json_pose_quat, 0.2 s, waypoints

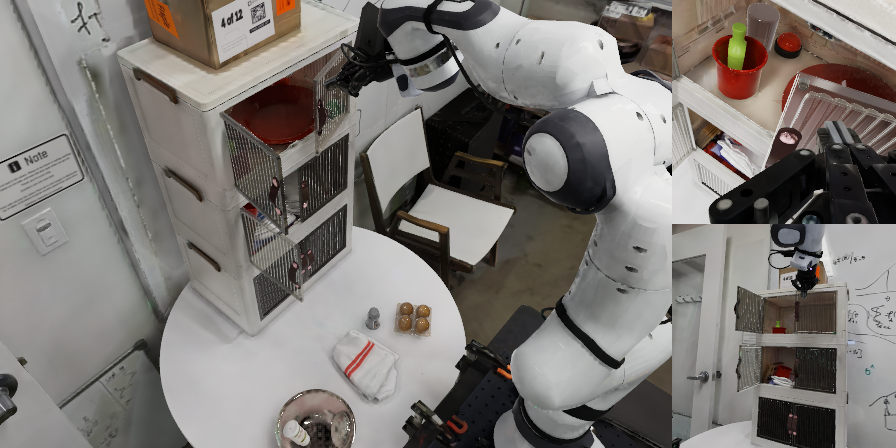R 706 -177 754, 75 35 -56, 55 -81 22, 1. Camera 5 539 1357, 48 -50 -72, -72 -69 0
{"arm": {"position": [0.706, -0.177, 0.754], "rotation": [0.042, -0.829, -0.306, -0.466], "gripper": 0.001}}

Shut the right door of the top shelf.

{"arm": {"position": [0.729, -0.170, 0.749], "rotation": [0.024, -0.841, -0.293, -0.455]}}
